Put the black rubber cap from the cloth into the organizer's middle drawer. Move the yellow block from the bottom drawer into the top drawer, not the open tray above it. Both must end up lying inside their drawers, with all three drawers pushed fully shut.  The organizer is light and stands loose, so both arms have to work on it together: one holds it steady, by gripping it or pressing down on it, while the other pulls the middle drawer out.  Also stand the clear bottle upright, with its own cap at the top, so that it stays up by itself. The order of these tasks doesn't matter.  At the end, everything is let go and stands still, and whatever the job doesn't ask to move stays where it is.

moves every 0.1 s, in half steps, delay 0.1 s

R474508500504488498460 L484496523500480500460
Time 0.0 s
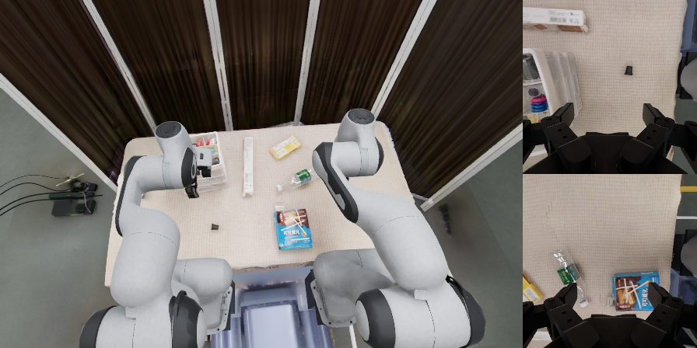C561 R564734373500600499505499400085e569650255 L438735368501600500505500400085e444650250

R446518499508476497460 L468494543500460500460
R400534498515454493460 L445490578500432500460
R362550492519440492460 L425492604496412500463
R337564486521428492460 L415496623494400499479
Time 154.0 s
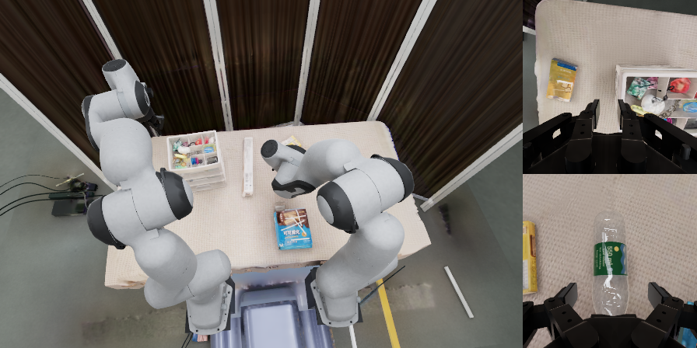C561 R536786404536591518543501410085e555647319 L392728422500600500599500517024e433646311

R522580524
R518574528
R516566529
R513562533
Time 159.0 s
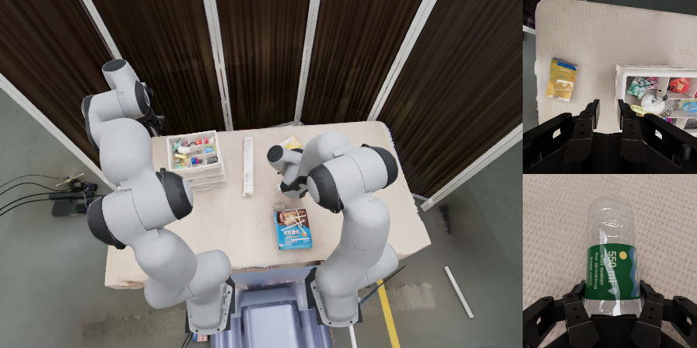C561 R541799408536592517543500410058e553654331 L392728422500600500599500517024e433646311

R503434492491518537490
R505438488488526553490
R503442490487532563490
R502446494488534565490
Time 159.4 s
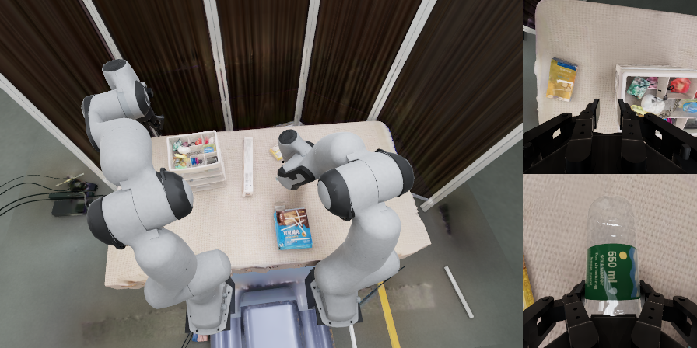C561 R540790408518598506533500406058e558649324 L392728422500600500599500517024e433646311

R502458496494526550490
R502456496494528552490
R497462492493532558490
R493462493494534568490
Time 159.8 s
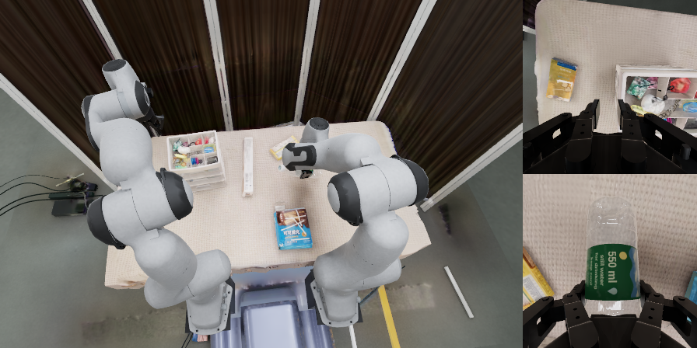C561 R540783408486599499516502401058e563647320 L392728422500600500599500517024e433646311

R500468498500536570490
R506476501506538571490
R506486499508538571490
R508490497510538571490
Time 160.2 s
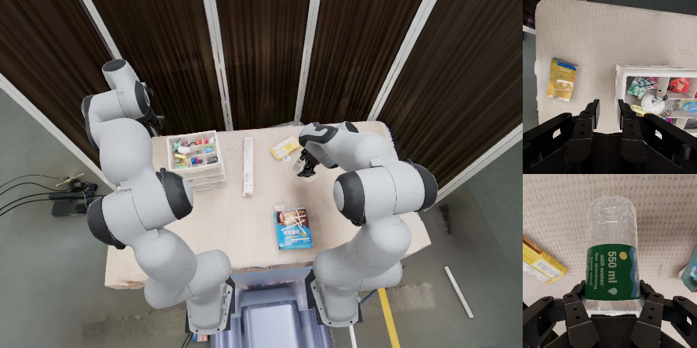C561 R538778409448585506496504400058e566646318 L392728422500600500599500517024e433646311

R508494495508538569490
R510498497508538569490
R510506499505534559490
R510512499504528550490
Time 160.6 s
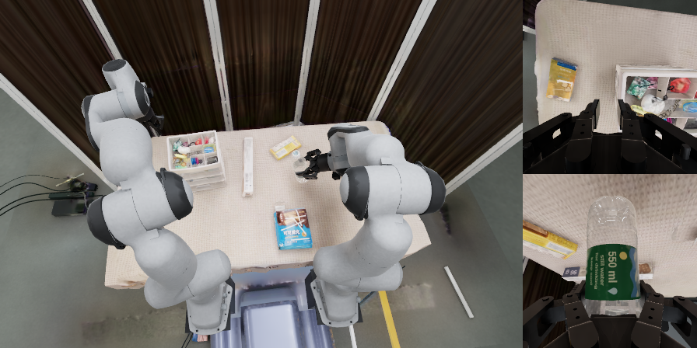C561 R537774408422559523475505403058e570647320 L392728422500600500599500517024e433646311

R508526501501520534490
R506536501500512522490
R506540501497506510490
R504540500498504506490
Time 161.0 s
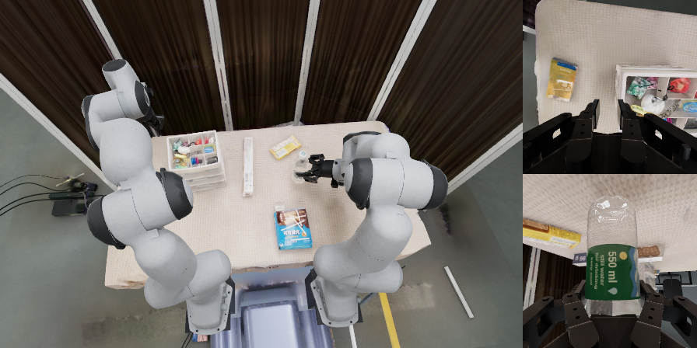C561 R537776408416542533465502406058e574649325 L392728422500600500599500517024e433646311

R506536502
R508532505
R507526507
R509522507
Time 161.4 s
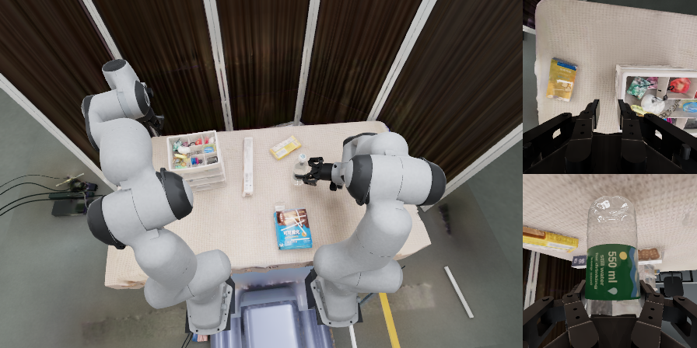C561 R537779407415541533464501407058e575651328 L392728422500600500599500517024e433646311

R509518509
R509516509
R509516509
R509516509
R507516507
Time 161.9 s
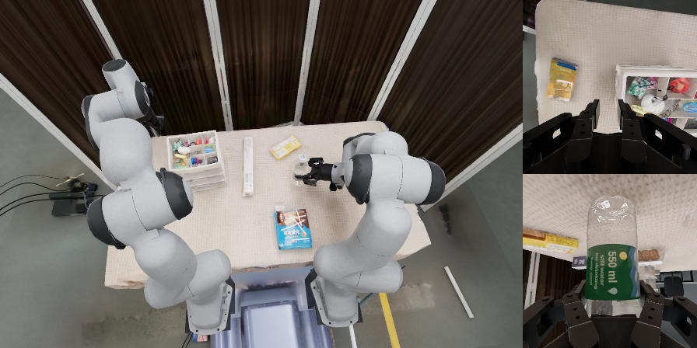C561 R537779408415541533464501407058e575651328 L392728422500600500599500517024e433646311

R506514504
R500508502
R498504502
R498504500
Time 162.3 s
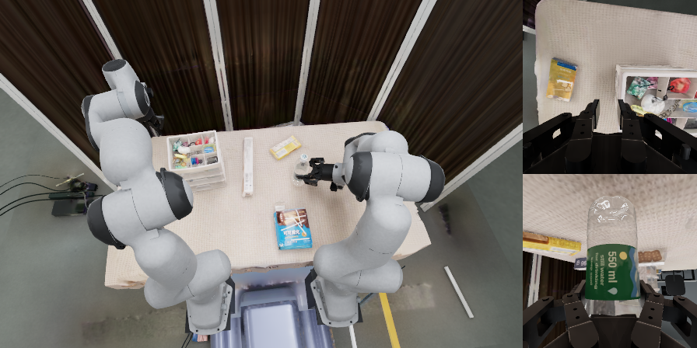C561 R538781409415540534463500407058e576652330 L392728422500600500599500517024e433646311

R498504498
R498504498
R498504498
R498504498
R500504498
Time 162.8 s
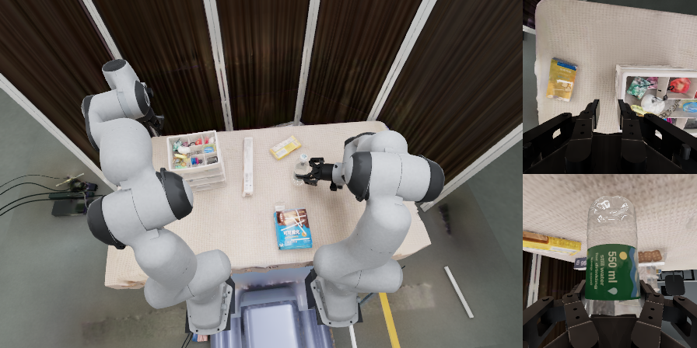C561 R538781409415540534463500407058e576652330 L392728422500600500599500517024e433646311

R500504498
R500504498
R500504498
R500504498498500498527
R500504498498500498527
R500504498498500498527
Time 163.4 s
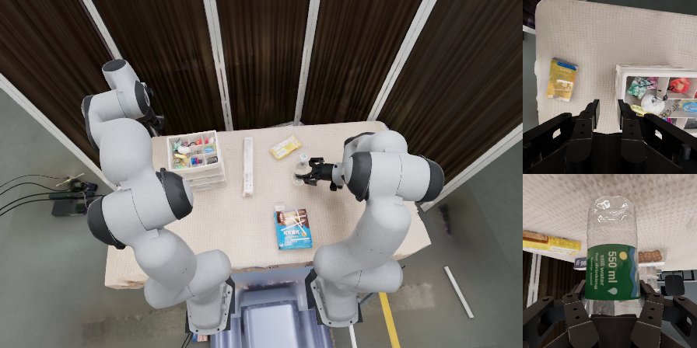C561 R538781409415541533463500407061e575652330 L392728422500600500599500517024e433646311

R500502498498500498522
R500494498500500502509
R502490500
R502490500
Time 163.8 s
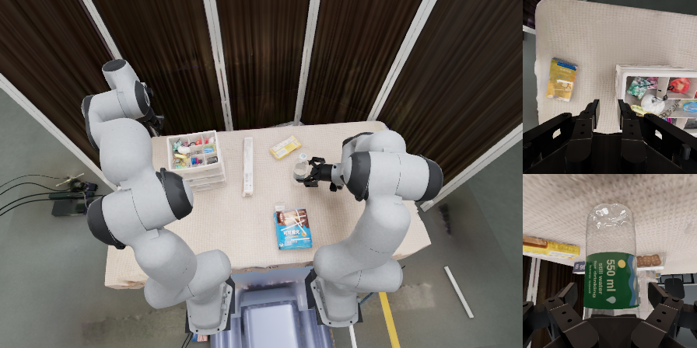C561 R538783408416543533464500407085e575652331 L392728422500600500599500517024e433646311

R502490500
R502490500
R502490500
R502490500
R502490500
R500492500
R500494500
R515492493
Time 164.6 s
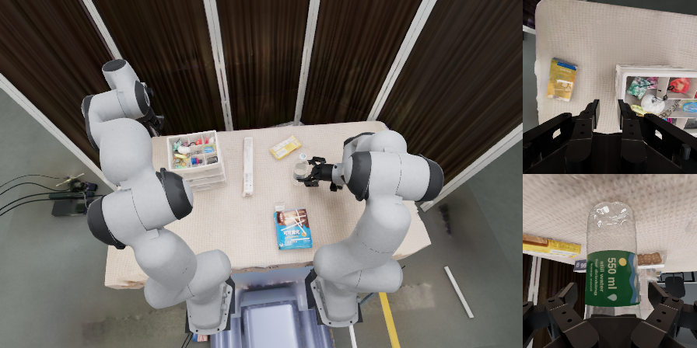C561 R538782409415541533463500407085e576652331 L392728422500600500599500517024e433646311

R529488486
R548482478
R563480467
R572468458
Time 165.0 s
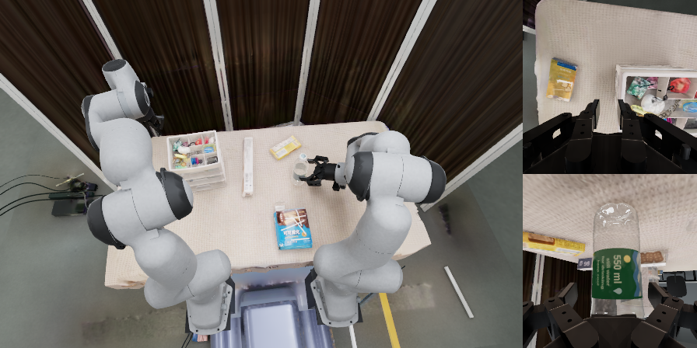C561 R542780409415541535462501407085e577652329 L392728422500600500599500517024e433646311

R572458454
R570442452
R566430451
R550436456
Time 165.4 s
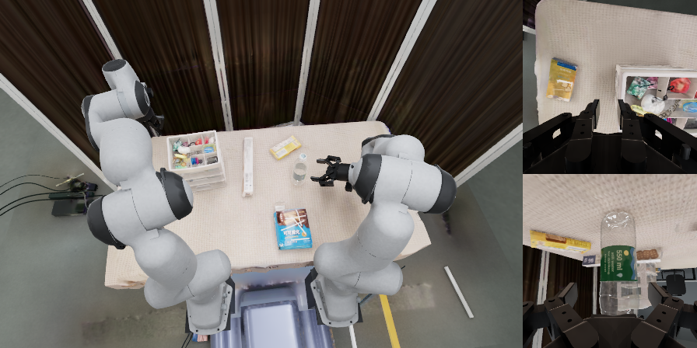C561 R554774405415540535462501407085e579649324 L392728422500600500599500517024e433646311

R535448461
R515472467496496498500
R500492472496496498500
R494504475496496498500
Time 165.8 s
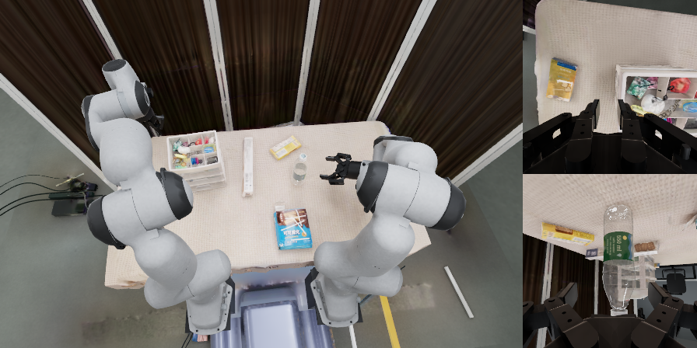C561 R561765403416540536462501408085e578646316 L392728422500600500599500517024e433646311

R494510477494494498500
R496510480494494498500
R496508482496496498500
R497506488
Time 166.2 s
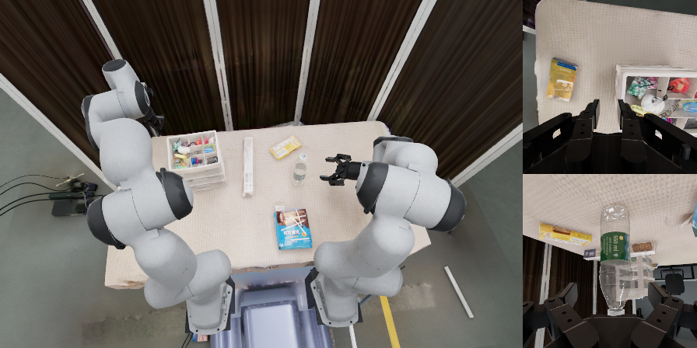C561 R561766401415541534463501407085e578646315 L392728422500600500599500517024e433646311

R497504490
R499502494
hold
hold
